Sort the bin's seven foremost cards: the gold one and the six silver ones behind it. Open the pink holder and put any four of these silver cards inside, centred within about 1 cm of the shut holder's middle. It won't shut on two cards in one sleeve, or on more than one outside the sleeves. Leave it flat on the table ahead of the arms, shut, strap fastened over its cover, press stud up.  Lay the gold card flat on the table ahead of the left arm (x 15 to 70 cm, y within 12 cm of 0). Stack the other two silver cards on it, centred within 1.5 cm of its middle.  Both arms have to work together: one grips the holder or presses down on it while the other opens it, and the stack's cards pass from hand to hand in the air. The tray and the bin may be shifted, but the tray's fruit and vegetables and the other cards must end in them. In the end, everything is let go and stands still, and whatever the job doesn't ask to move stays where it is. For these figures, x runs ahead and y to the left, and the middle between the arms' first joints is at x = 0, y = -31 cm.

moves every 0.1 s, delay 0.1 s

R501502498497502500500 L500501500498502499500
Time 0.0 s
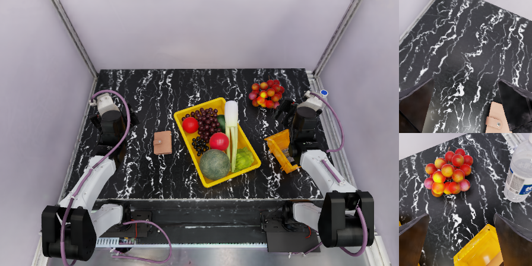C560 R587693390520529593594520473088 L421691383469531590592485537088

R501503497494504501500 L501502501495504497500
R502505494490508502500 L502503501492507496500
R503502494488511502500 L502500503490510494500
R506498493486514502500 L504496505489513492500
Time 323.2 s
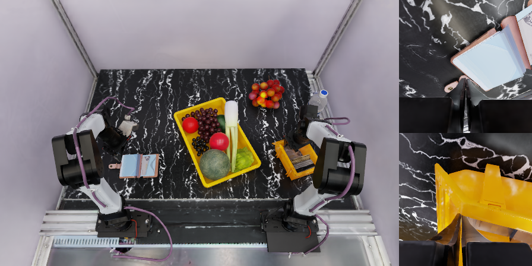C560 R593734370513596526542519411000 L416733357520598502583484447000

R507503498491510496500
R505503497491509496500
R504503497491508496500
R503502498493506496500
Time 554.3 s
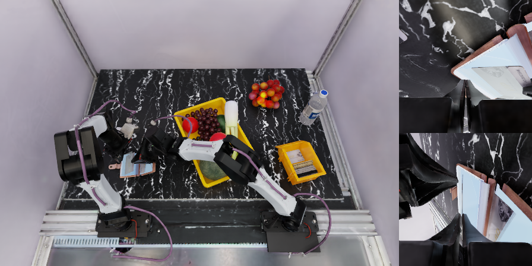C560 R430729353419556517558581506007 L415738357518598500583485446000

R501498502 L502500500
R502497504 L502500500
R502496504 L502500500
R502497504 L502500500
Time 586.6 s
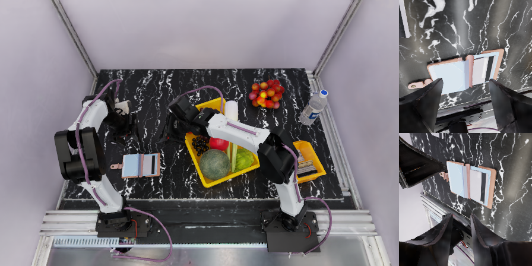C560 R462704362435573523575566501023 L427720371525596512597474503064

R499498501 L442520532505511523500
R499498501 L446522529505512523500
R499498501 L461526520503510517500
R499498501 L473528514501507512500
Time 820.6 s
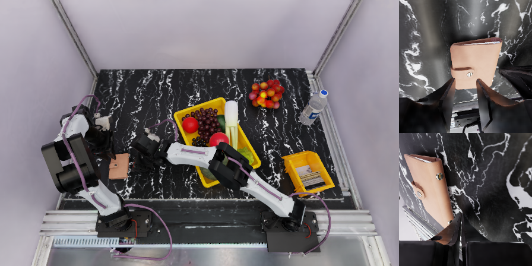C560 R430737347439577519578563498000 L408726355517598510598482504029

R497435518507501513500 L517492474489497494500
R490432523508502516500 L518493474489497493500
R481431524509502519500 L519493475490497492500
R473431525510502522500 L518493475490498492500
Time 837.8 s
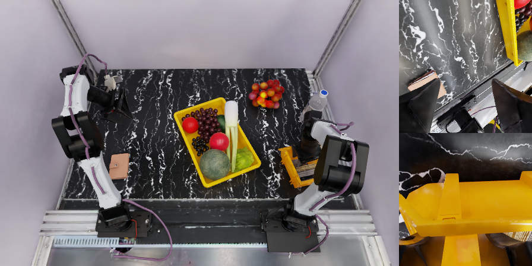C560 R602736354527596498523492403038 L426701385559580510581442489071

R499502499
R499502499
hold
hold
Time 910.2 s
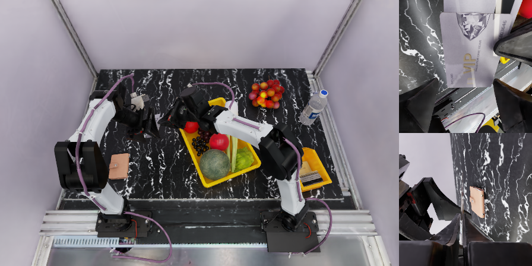C560 R461695379422551537553585495002 L454702364558581509581443488075

R504522494496498494499 L498499505
R503520495497498495499 L498499504
R502516496498499497499 L499499503
R501514498 L499499502
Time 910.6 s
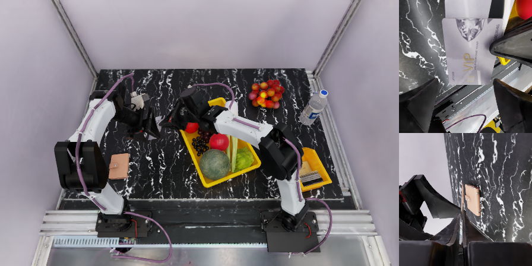C560 R462698378424554535556583494002 L454702365558581510581443487075

R500512499 L499499501
R499507501
R498504502
R499501501
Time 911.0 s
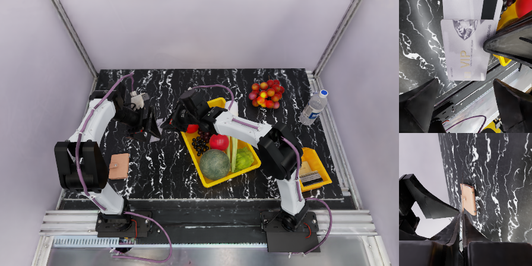C560 R462701377425556534558581493002 L454702365558581511581443487075

R499498501
R499497501
R499496502
R499497501
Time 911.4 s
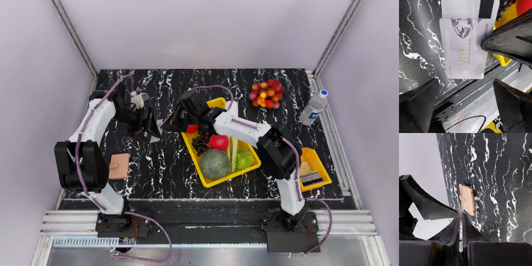C560 R462701377425556534558581493002 L454702365558581511581443488075

R499497501
hold
hold
hold
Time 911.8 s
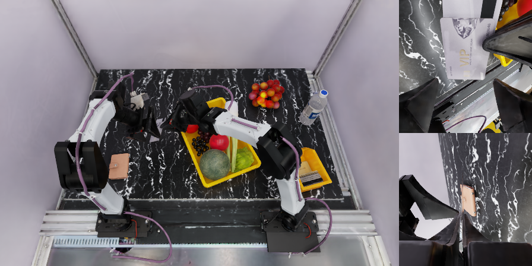C560 R462701377424556535557582493002 L454702365557581511582444488075

L501501500
L503503500
L504506500
L505508500
L505510500
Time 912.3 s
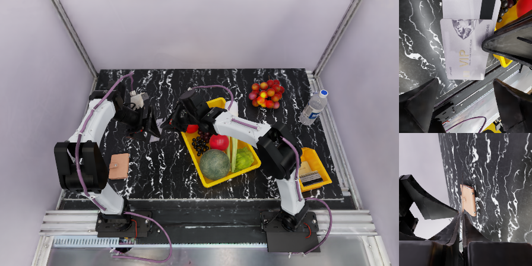C560 R462701377424556535557582493002 L454702366557581513582444488075

L506511498
L506511496
L505511494497501499500
L503510494497501499500
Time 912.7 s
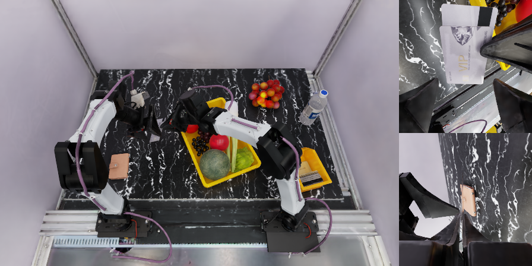C560 R462701377424556535557582493002 L455702367557581514582444487075

L503510494497501500500
L503510493497501500500
L503510493497501500500
L503508494497501500500
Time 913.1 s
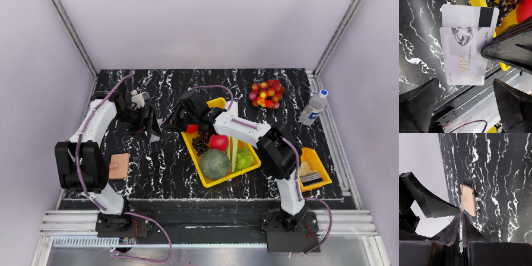C560 R462701377424556535557582493002 L455703367557581514582444487075

L502504497
L501502500
hold
hold
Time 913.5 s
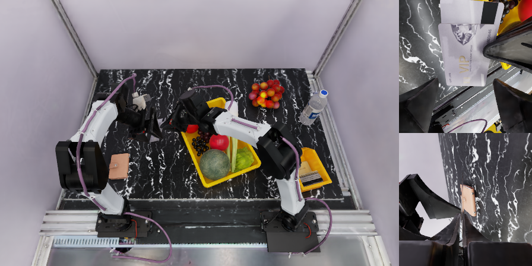C560 R462701377424556535557582493002 L455704366557581512582444487075

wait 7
L501502499499500500496
L501503499
L502504499499500500493
L501504500
L501503501500499500493
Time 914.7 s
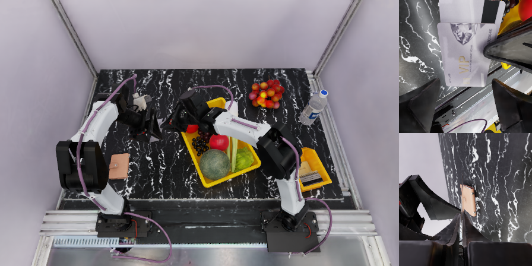C560 R462701377424556535557582493002 L456705365557581512582444488070

L500502502500499500495
L500500502
hold
hold
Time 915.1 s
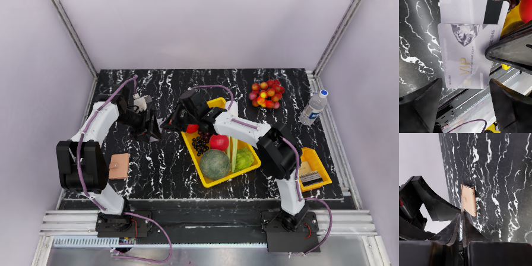C560 R462701378424555535557582493002 L456706365557581511582444488065

hold
L500500502501500500495
L500500501500500500495
hold
hold
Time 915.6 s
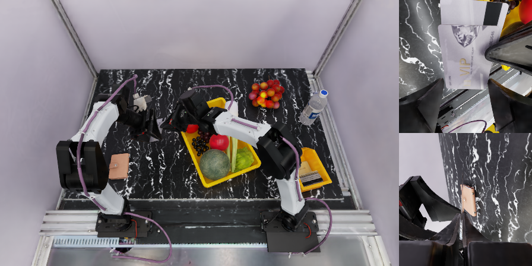C560 R462701378424555535557582493002 L456706365557581512582444488061

hold
hold
L500499501501500500493
L500499501501500500493
L500499500501500500495
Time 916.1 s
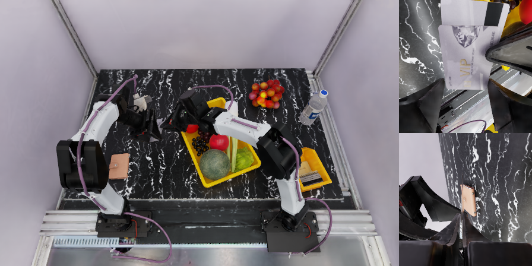C560 R462701377424556535557582493002 L456706365558581511582443488057

L498499501
L498499501
L498500501
L498499501501500500492
L499499501501501500492
L499500501501501500494
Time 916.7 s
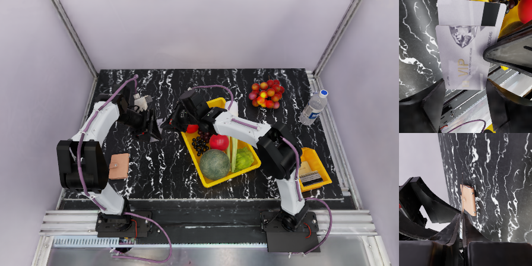C560 R462701377425556535557582493002 L457706365558581511581443488053

L499500501501501500494
L499500501501501500494
L499500501501501500504
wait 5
R500500500500500500509
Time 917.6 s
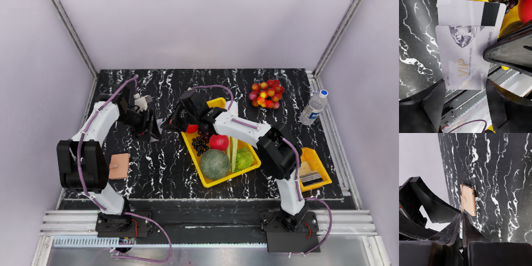C560 R462701377425556535557582493002 L457706365558581511581443487053

hold
hold
hold
hold
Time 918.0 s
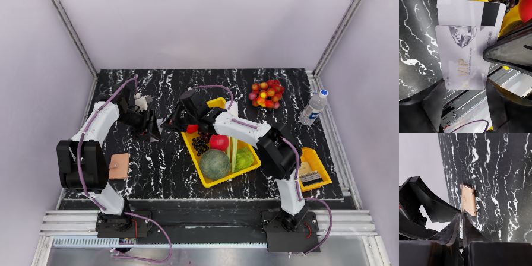C560 R462701377425556535557582493002 L457706365558581511581444486053

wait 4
L498500499
L496501498
L495502497
L493503495
L492504494
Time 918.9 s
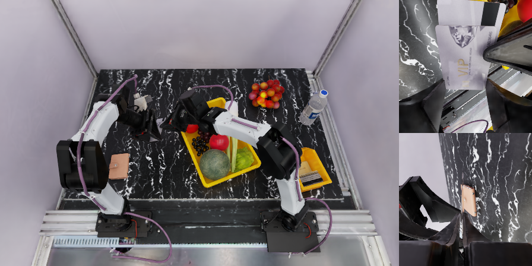C560 R462701378424555535557582493002 L456705365559580512581443486053

L491506494
R501502499 L490507493
R502502500 L489508492498499503500
R502503500 L488509491498498503500
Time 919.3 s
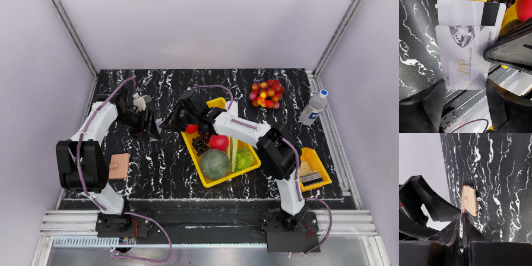C560 R461700377424555535556582494002 L456705365561579512579441485053

R502503500 L486510491498498504500
R503503501 L485511490498498504500
R503503501 L484511490499498505500
R503502502 L483512490499498506500
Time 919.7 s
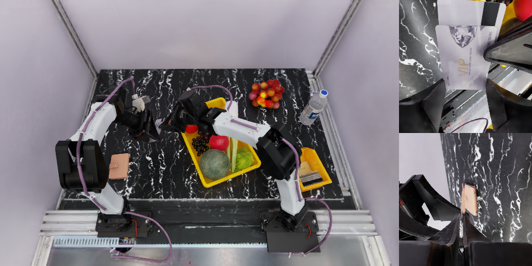C560 R461700377424555534556582494002 L456705365563577511578439486053

R503502503 L481512490499498507500
R503501503 L482511491499498507500
R503501504 L482511492499498508500
R503501504 L482511492499498508500
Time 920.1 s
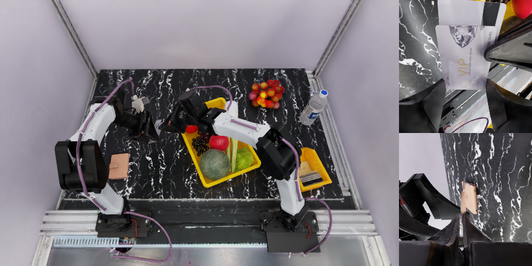C560 R461700376423555533556582494003 L455706364564576511576437485053

R504501504 L483511492499497508500
R504501504 L483511492498497508500
R504501504 L483511492498497509500
R504502504 L483511492498497509500
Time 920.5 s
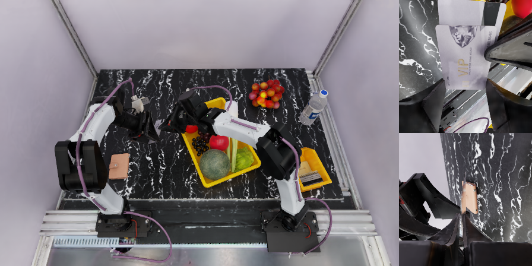C560 R461700376423555533556582494003 L455706364565575511576437484053

R504501504 L483511493498497509500
R504501504 L483511493498497509500
R504502505 L484511494498497509500
R504502505 L484510493498498509500
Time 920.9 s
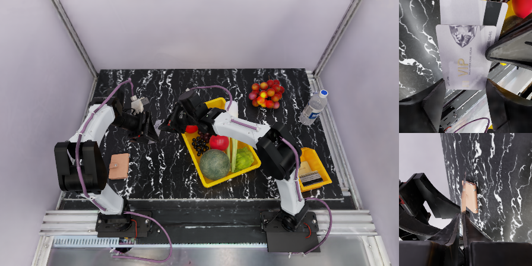C560 R461700375423555532556582494003 L455706363565575512576437484053

R504502505 L485510494498498509500
R504502505 L485510494498498508500
R504502505 L486509494498498508500
R504501505 L488508495498498508500
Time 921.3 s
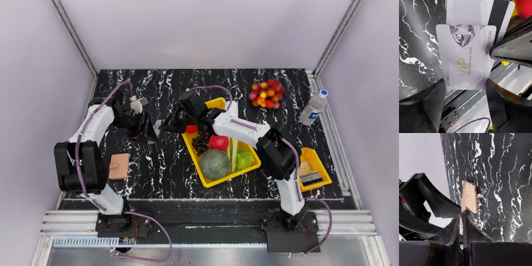C560 R461700375423555532556582494003 L453707363563577512577438485053

R503501504 L492506496498499506500
R496499497 L507496497
R490498488501496501500 L514492498501503495500
R490497488501496502500 L515492500502503494500
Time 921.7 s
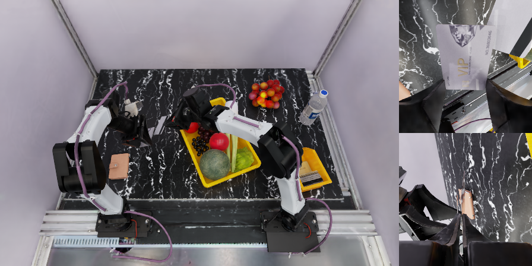C560 R465702380426557536558581490002 L447711362553584512585448491053

R490497489501496501500 L514492500502503494500
R493497493501497501500 L511493501501502494500
R496497497 L508495501500501495500
R499497501 L505496501500500496500
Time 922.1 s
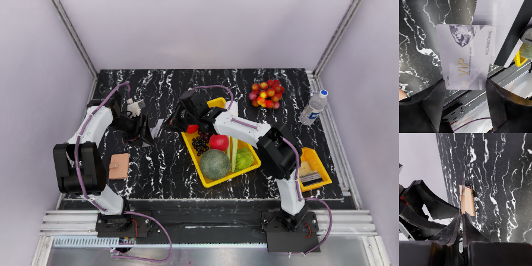C560 R462702377425557535558581492002 L449709362555582512583446488053

R500497502 L503498502
R500497502 L501499502
R500497502
R499498502
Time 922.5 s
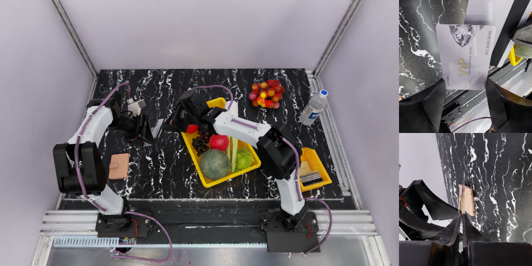C560 R462701377425557535558581492002 L450709362558581512581443488053

R499498501
hold
hold
hold
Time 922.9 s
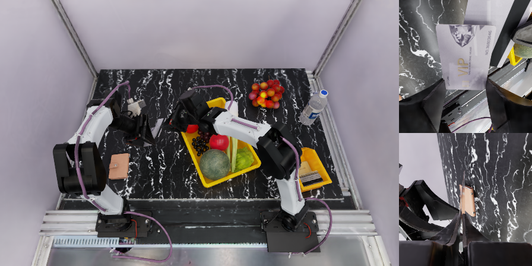C560 R462701377425556535558581493002 L450709362558581512581443488053

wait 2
R500499500499500501490 L492499501
L484498502
L477500506500499503500
L470504509501498505500
L466512520501496510500
